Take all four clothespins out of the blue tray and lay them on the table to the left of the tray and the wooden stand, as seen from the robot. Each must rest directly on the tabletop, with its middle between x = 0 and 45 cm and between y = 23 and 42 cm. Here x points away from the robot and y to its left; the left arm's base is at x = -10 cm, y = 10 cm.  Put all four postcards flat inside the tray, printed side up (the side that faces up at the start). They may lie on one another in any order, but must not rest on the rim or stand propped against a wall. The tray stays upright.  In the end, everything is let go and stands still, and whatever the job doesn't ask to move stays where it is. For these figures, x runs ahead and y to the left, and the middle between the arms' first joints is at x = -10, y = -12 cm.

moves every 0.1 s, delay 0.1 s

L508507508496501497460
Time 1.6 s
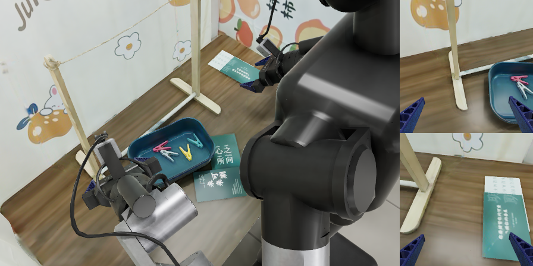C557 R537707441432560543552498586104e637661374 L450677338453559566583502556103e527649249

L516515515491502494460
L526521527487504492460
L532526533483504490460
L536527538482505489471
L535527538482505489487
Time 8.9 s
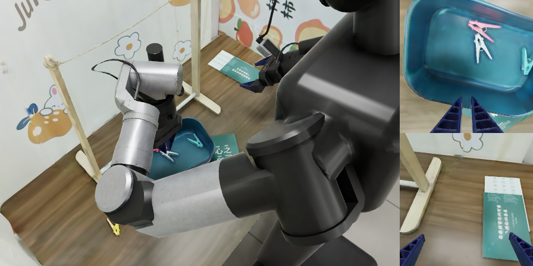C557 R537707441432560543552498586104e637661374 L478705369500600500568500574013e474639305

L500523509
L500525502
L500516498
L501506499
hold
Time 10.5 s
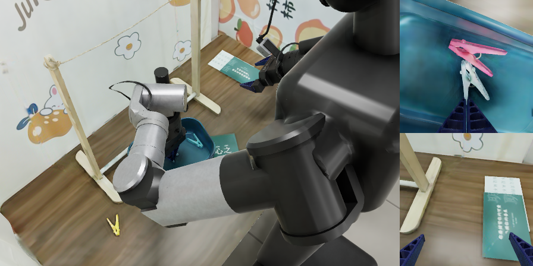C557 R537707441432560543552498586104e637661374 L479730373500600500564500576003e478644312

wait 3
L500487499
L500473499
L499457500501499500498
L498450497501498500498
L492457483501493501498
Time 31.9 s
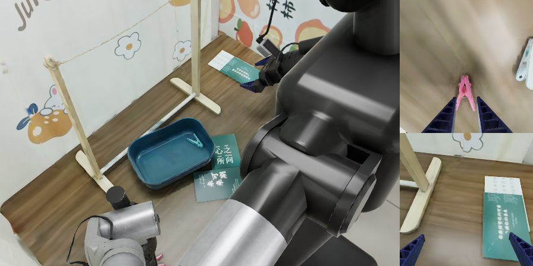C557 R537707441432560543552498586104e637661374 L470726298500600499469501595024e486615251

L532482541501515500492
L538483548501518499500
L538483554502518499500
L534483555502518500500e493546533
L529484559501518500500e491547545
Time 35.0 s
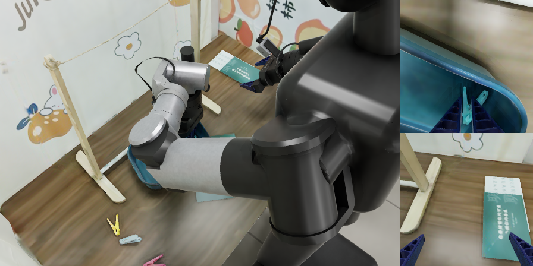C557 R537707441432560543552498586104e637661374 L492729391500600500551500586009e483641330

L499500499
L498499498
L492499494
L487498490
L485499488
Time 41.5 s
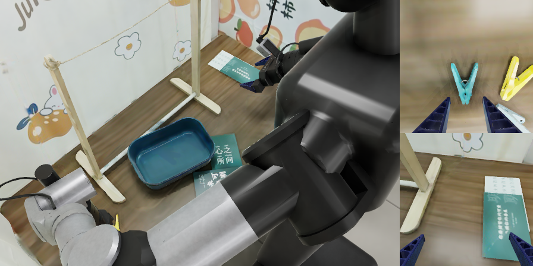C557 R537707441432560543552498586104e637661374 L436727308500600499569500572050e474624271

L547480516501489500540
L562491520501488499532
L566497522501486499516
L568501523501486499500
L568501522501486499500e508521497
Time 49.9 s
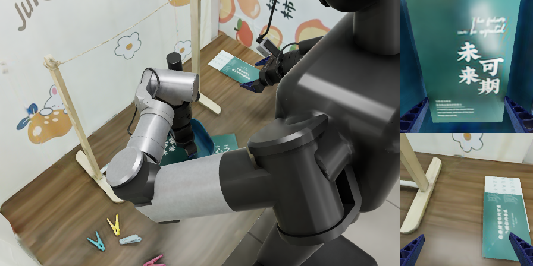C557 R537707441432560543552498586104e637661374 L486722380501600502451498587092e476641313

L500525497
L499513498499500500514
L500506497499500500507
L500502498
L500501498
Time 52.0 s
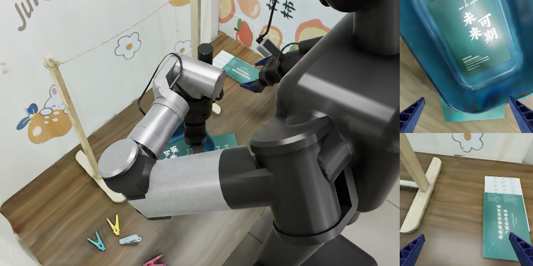C557 R537707441432560543552498586104e637661374 L498709372494600500497500600103e473636314

L533512485501539505500
L531513489502539505500e500497508
L527514491503539504500e500497507
L522513494504539504500
L520514496504539504500
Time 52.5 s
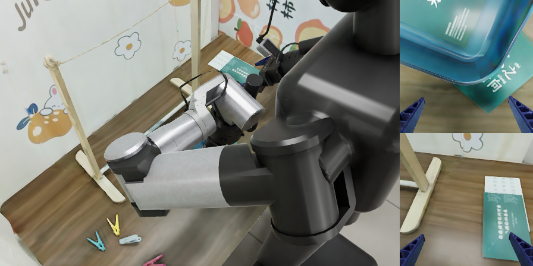C557 R537707441432560543552498586104e637661374 L513716366488599511565500576103e474636316

L518515498504539503500
L517517498504539502500
L511521498504529502500e501506492
L508525498503520501500e504511491
L505517497501510500500
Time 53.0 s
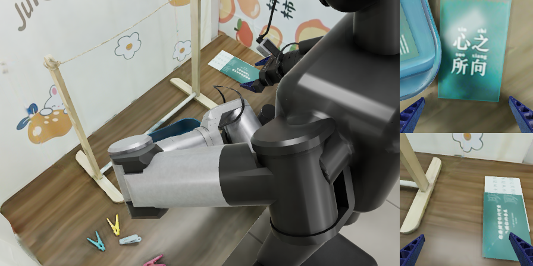C557 R537707441432560543552498586104e637661374 L521725366494597525598500522103e474637315

L500505498
hold
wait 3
L500502501
L500504502
L500505501
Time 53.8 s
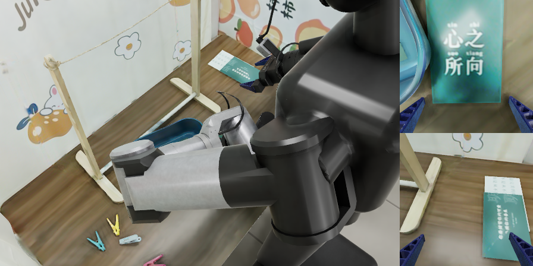C557 R537707441432560543552498586104e637661374 L521728366496596526599500517103e475638313

L500505501
L500505500
L500505500
L501506500
L500505500
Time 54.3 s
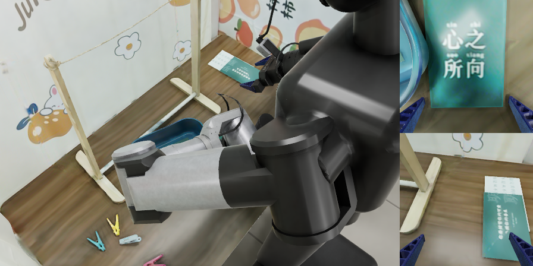C557 R537707441432560543552498586104e637661374 L521730366496596526599500517103e475639313

L500504499
L500503500
L500503500
L500503500
L500503500
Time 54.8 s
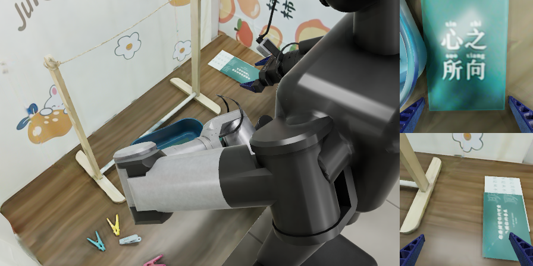C557 R537707441432560543552498586104e637661374 L521732366495596526599500517103e476640313

L501503500
L501503500
L500500500
L500500500
hold
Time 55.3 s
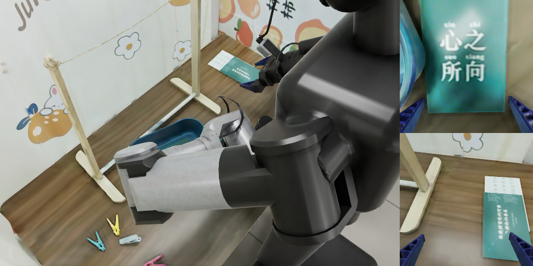C557 R537707441432560543552498586104e637661374 L522732366496596526599500517103e476640313

hold
L500501500500500500468
L500502500500500500468
L500502500500500500479
L500502500500500500479
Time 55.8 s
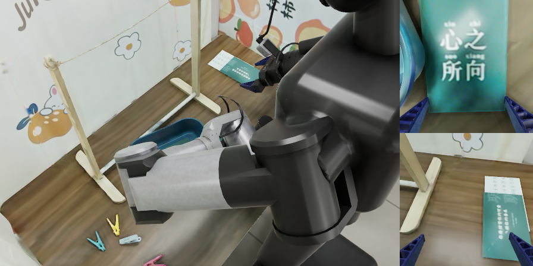C557 R537707441432560543552498586104e637661374 L522732366496596526599500516092e476641314

L500502500500500500479
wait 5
L510498504500503500490
L520495509500506500490
L527490513500507500490
L528487515500507500490
L519477514501505500490
L508468512501503500490e501495510
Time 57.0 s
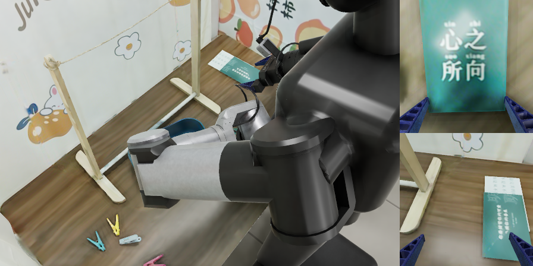C557 R537707441432560543552498586104e637661374 L532728371498597526600500506092e480642322

L501463511501499500490e498493506
L498463510501495500490
L486471510501481500490
L477480511501468500490
L473490508501462500490
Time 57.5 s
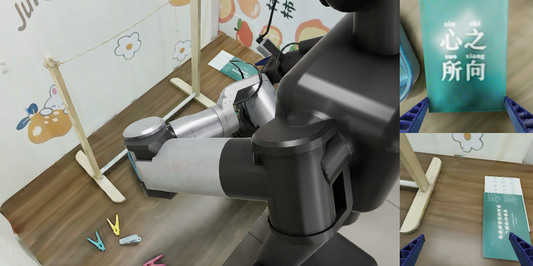C557 R537707441432560543552498586104e637661374 L529712376493596525597501525092e480639326

L472496507501461500490
L471500506500460500490
L470501506500459499490
L470501505500459499490e500498504
L470501505500459500490e499494507
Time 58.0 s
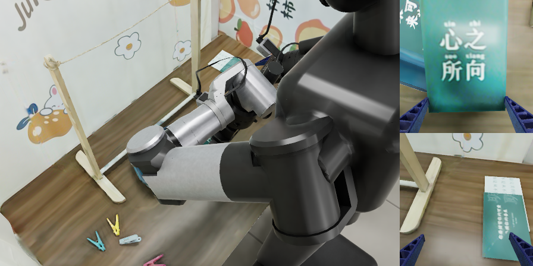C557 R537707441432560543552498586104e637661374 L514710378478597514554500584092e482643325

L468500507500461501490
L470501505500460500490
L470502504500459500490
L471502505500459500490e500494509
L474501504500464500490e497489510
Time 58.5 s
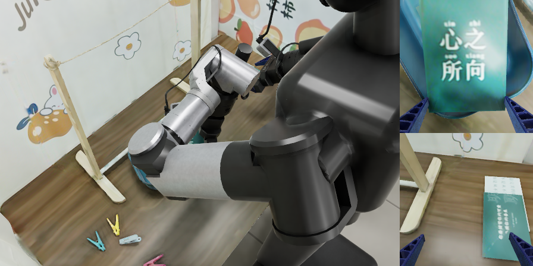C557 R537707441432560543552498586104e637661374 L499711381474596495483500598092e483643327

L475499505500470501490
L486500503500483500490
L496500501500496500490
hold
hold
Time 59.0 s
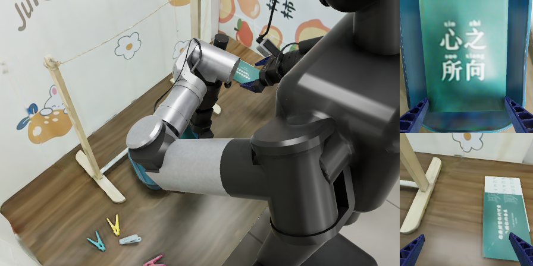C557 R537707441432560543552498586104e637661374 L492711382477596487451500587092e483641329

L499513499
L498525498
L498535495
L499538497e504504501
L500531497e502501503
L498521498
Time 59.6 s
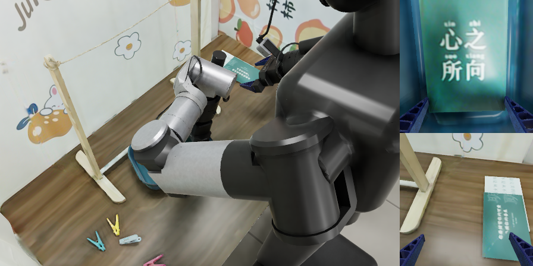C557 R537707441432560543552498586104e637661374 L491725381477597487451500587092e484644329

L499511500500500500514
L499505499500500500507
hold
hold
hold
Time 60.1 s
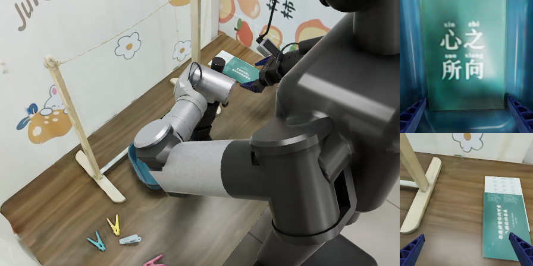C557 R537707441432560543552498586104e636662375 L491729381477596487451500587099e485644329

hold
R501498504495500492500 L499486499500500500505
R502495508490501483500 L499472498500500500505
R498486513489501482500 L493457493
R498487513489501482500e464507574 L488451485501500498500
R500490515489501482500e464497576 L477459471503500497500e466469465
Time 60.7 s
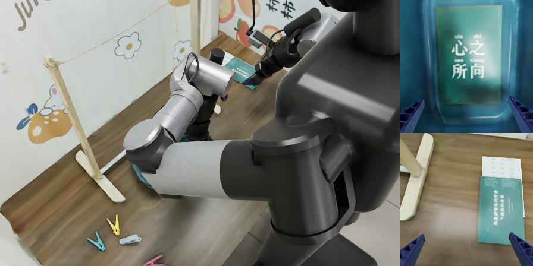C557 R539707443449580532553500585104e624666390 L489717377478596486451501587103e480639324

R501492516490500481500 L471468461504500496500e466466450
R502495515488502482500 L466479452502501496500
R503498516487503482500e477462575 L466485452503501495500
R508511521490504486500e495463561 L466489449503500495500
R514523529495504489500 L466489449503499496500
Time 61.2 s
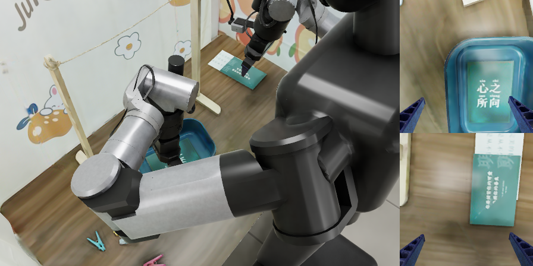C557 R540705450479597513556501583104e609660423 L473704354485599491451501587103e468625298

R513541519501504501500 L469490454502499496500
R512549519509505511500e544508478 L471490459502500496500
R515546507507503508500e538507478 L477493469502500498500
R510534503504501504500 L482495476501499499500
R503518500 L493497489
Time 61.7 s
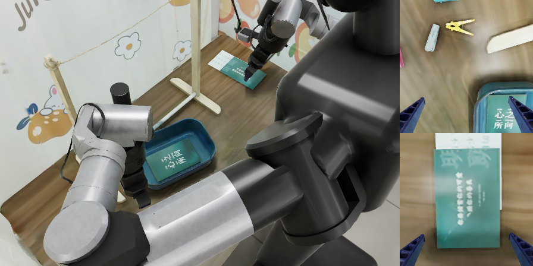C557 R545724459474594521561499580104e619658423 L459700333491600495451500587103e469611275

R503507498 L497498497
hold
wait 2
R499503500
R499505500
R500505500
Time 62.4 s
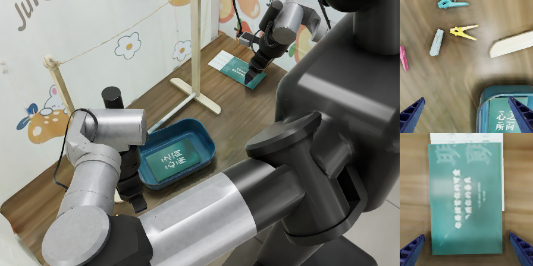C557 R545728459473594521561499579104e620659421 L457699332492600495451500587103e470609272

R500505500
R500506499
R501505499
R501504499
R501504500
